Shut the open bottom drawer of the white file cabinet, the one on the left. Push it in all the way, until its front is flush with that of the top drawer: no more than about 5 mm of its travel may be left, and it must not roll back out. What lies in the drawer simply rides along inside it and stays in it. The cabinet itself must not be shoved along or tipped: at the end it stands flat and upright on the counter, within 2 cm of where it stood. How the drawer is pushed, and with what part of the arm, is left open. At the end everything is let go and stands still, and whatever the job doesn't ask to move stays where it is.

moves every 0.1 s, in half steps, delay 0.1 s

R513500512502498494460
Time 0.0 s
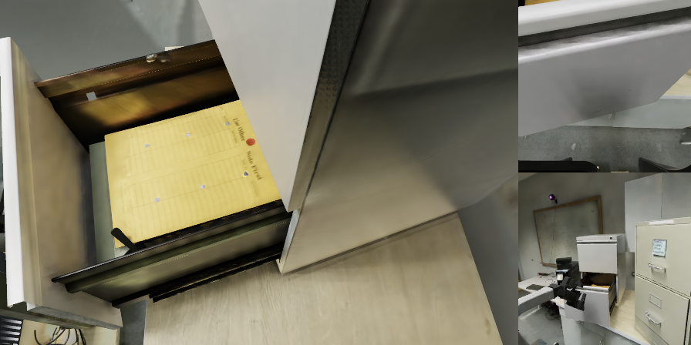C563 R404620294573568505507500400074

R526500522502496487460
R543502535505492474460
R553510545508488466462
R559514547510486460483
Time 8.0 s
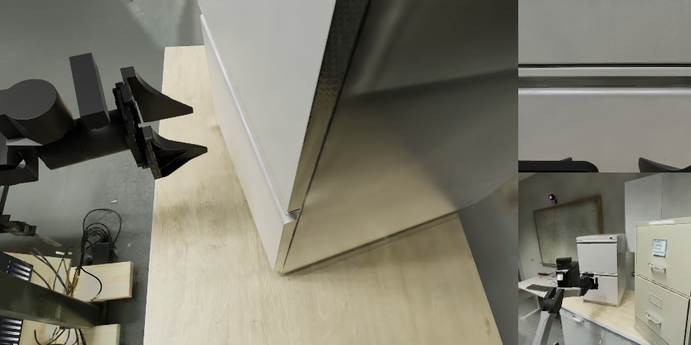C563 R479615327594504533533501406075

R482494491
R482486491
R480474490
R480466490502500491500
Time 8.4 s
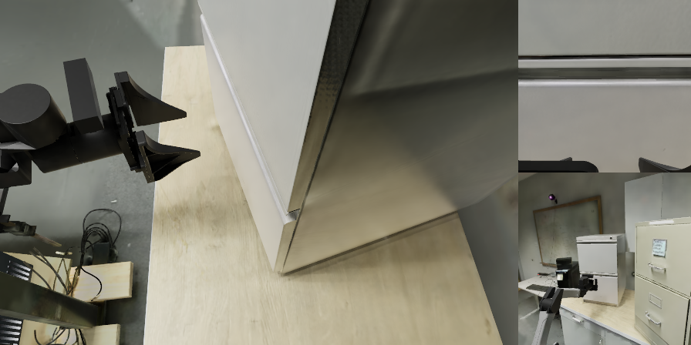C563 R476618326594507533533501406075

R487466490502500491500
R493470492502498491500
R498478493502498494500
R498482493
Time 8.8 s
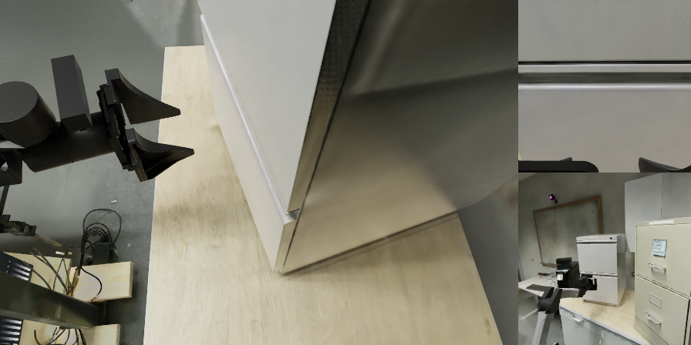C563 R475616326594505533533501406075

R499482492
R498484493
R498484493
R497484498
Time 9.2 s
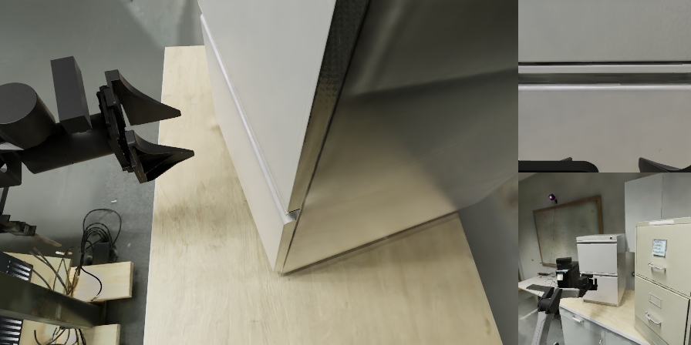C563 R475615324594504533533501406075

R497488500
R498496503
R498504503
R499508502
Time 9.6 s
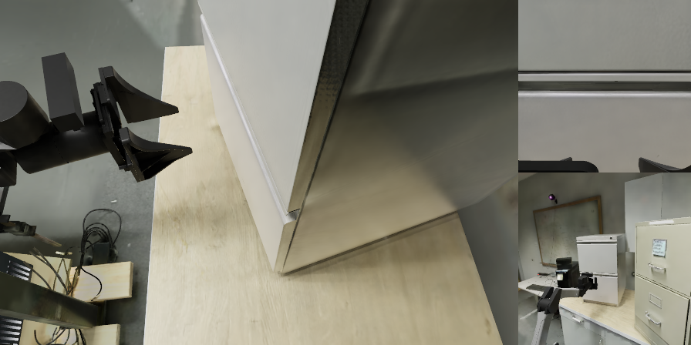C563 R474613324594502533533500406075

R500508500
hold
hold
hold
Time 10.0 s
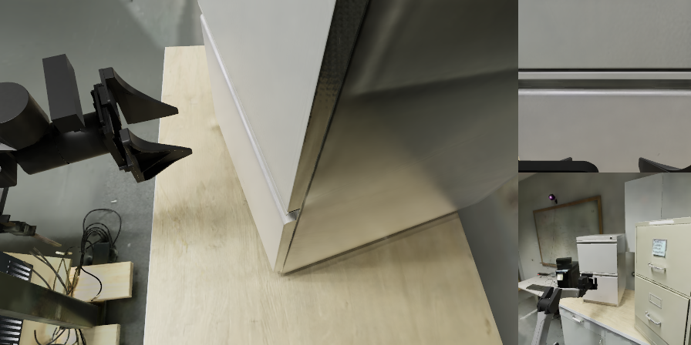C563 R474613324594502534534500406075

hold
hold
hold
hold
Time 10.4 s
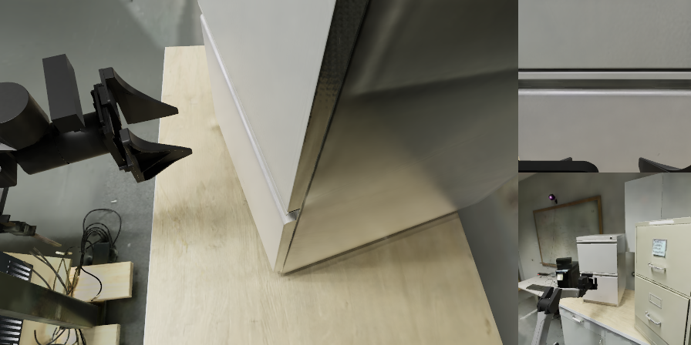C563 R474613324594502534534500406075

hold
hold
hold
hold
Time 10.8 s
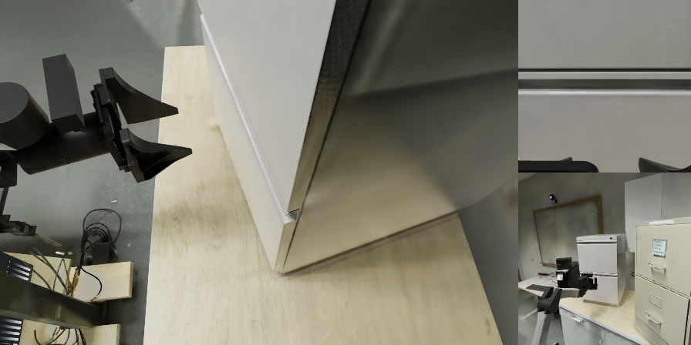C563 R474613324594502534534500406075

hold
hold
hold
hold
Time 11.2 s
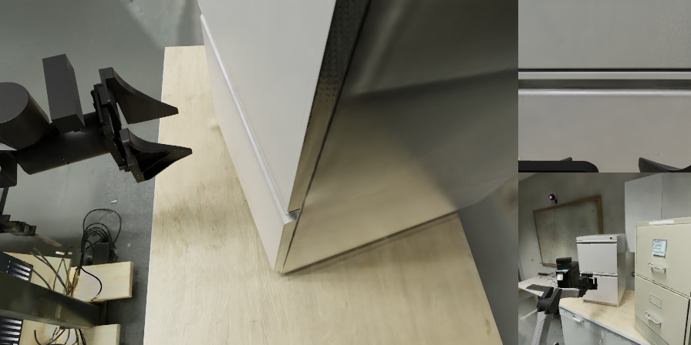C563 R474613324594502534534500406075

done
